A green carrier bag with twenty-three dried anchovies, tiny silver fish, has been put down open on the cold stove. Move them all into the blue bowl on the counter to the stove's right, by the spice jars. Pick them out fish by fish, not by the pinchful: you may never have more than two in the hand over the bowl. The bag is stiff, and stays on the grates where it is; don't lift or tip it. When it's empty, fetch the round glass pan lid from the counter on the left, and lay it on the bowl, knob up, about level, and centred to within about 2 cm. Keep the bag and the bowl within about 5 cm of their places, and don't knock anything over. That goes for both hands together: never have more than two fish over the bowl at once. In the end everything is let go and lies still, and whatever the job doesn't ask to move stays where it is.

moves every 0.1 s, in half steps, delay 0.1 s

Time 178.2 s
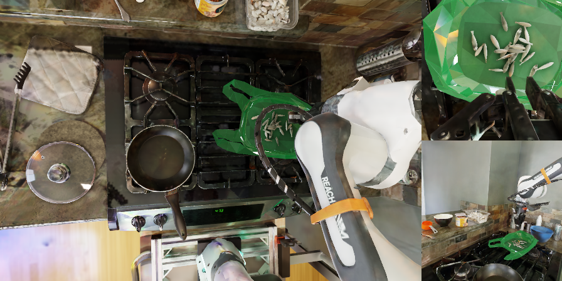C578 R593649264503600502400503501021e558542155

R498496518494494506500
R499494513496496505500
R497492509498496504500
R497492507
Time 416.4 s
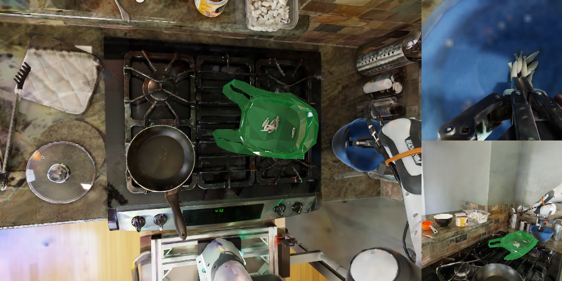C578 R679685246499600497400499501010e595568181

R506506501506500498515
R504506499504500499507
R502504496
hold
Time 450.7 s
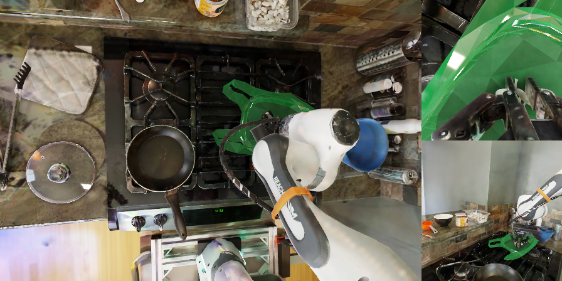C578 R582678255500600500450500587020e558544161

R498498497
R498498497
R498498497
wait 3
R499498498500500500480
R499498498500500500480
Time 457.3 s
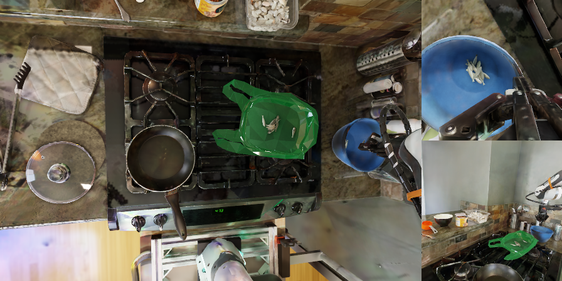C578 R659652244501600500414500551003e575549165

R590536490498478501497
R579554493498480501497
R570568497498484501497
R556580501500488500497
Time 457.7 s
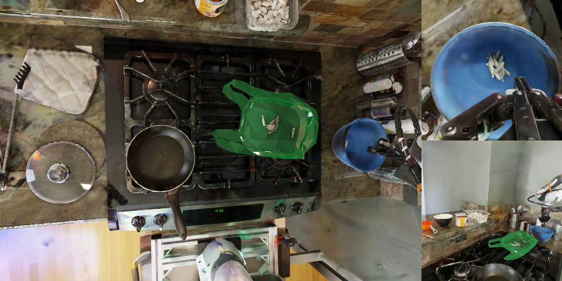C578 R671658241500600499410500544003e582553170

R547588505502492499497
R533588507502494499497
R524580508
R518566509
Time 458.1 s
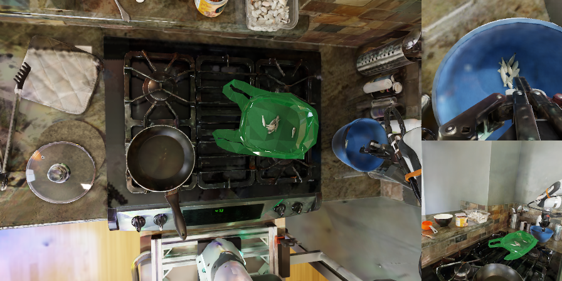C578 R676671240499600498409500541003e588559175

R514552510505496497497
R512540511505496497497
R508530509505496497497
R507524507
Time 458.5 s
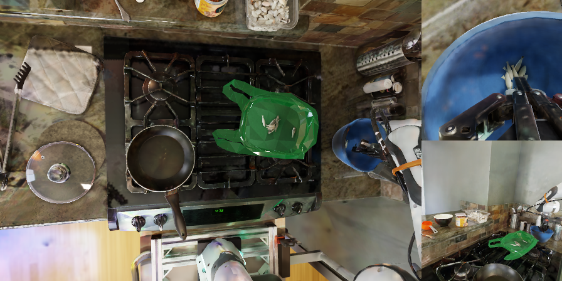C578 R677680240499600498409500541003e591562178

R506520506
R506520506
R505520504
R505518504
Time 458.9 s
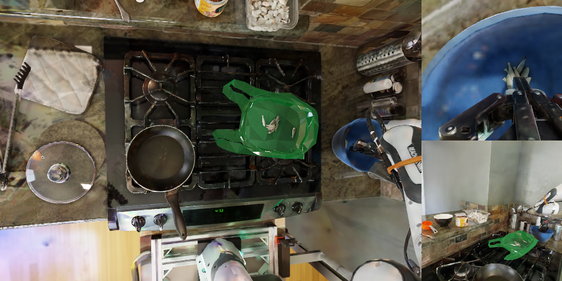C578 R677683241499600498409500541003e591563179

R505514504
R505510504
R505506504
R505504504
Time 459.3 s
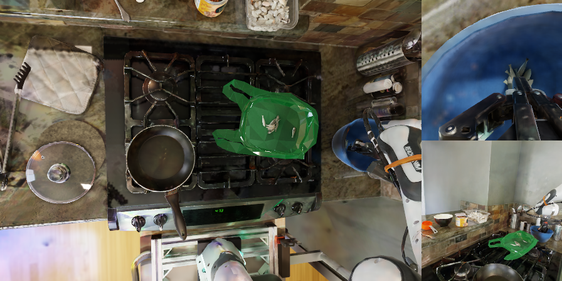C578 R677685241499600498409500541003e592564179

R505502504504498499522
R505500504504498499522
R504500502503498498520
R501500502502498499511
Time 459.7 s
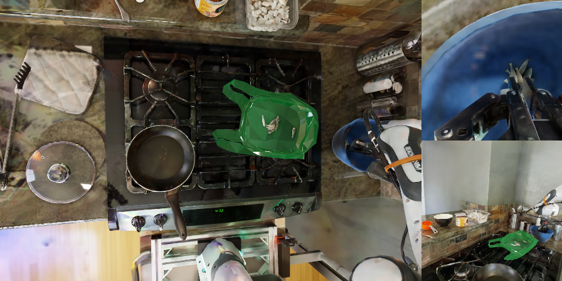C578 R678686241499600499408500540017e592564179

hold
R496502498
R496502498
hold
hold
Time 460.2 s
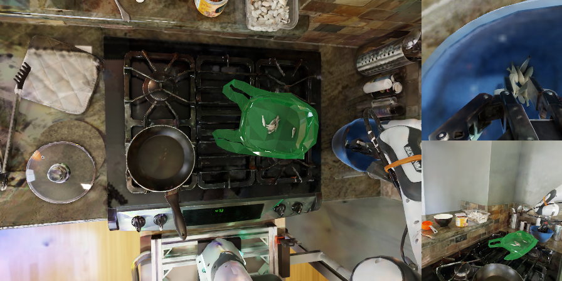C578 R678686241500600500408500540025e592564179

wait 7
R500482500
R500468500
R499428498
R496392498
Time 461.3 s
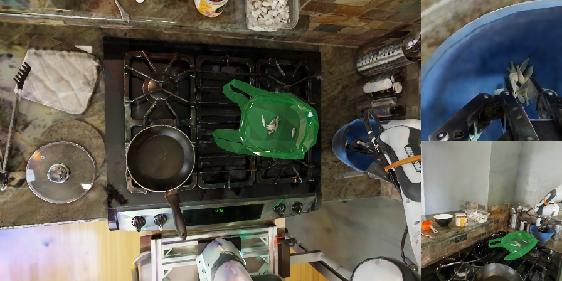C578 R678685242500600500408500540025e592564178

R486364497498498501500
R478350496497496502500
R463366498494490502500
R451390499493486500500
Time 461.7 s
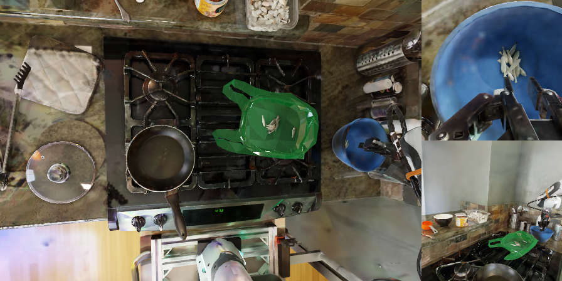C578 R677667243500600503408498539025e588558174

R434420506490482499500
R421442507490482499500
R411464507490482499500
R404476504492482498500
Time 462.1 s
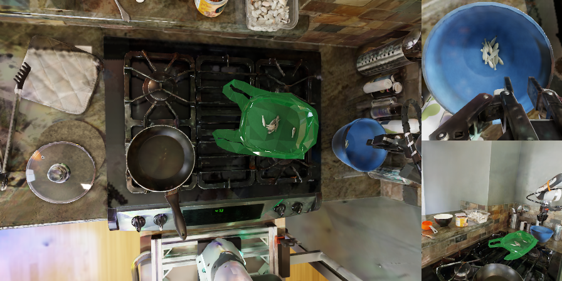C578 R668654247499600504405498531025e582553169

R403486502492482498500
R402490501492482498500
R403492502493482497500
R407494505494482494500
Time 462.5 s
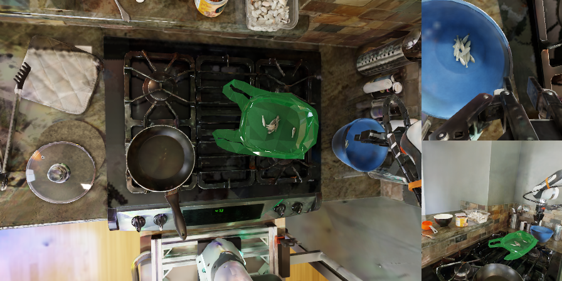C578 R653653251498600502402497522025e576549166

R408496506494482494500
R409496508496484493500
R410496510496484493500
R413496510496486493500
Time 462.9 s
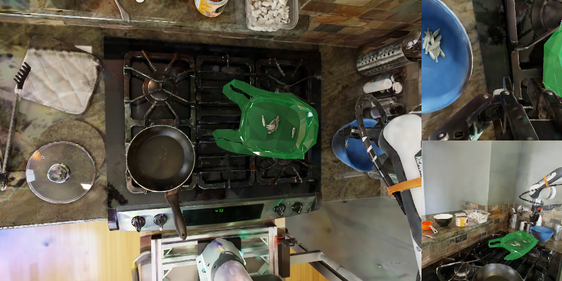C578 R638653254497600501401497511025e571547164

R414496512496486493500
R416496511497486492500
R417496512497486492500
R417496512497486492500
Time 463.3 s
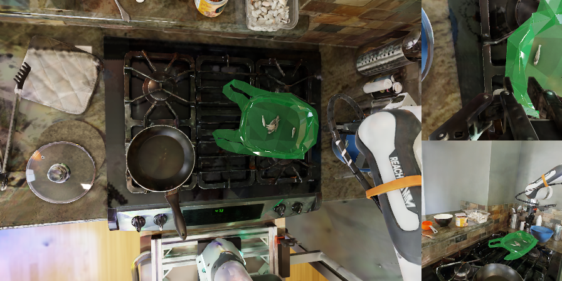C578 R624653258497600501400497502025e567545162

R417494512497486492500
R418494514497486492500
R418496514497486492500
R419498516497486492500
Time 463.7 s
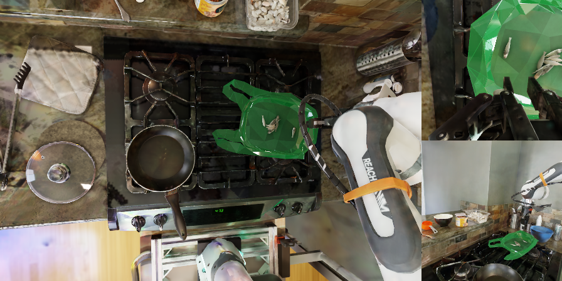C578 R609653262497600501400497492025e563544160

R419504516497486492500
R420508517499486491500
R449506510500492493500
R457510507500492493500
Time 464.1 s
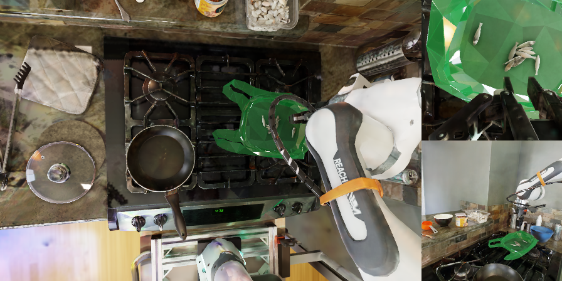C578 R595654266497600500401497483025e560544160

R463510506498494494500
R464512507498494494500
R473508506498496494500
R478510507498498494500
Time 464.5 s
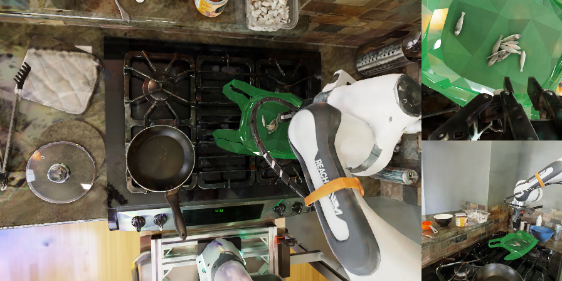C578 R588656267497600500402497478025e559544160

R483512507498500494500
R486514507498502494500
R488514508497502492500
R489514509497504492500
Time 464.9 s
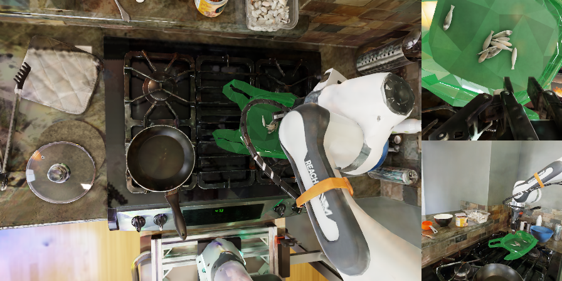C578 R584658268497600500403497477025e559544161

R492514510498504494500
R492514510498504494500
R494514509498502494500
R496512508498502494500
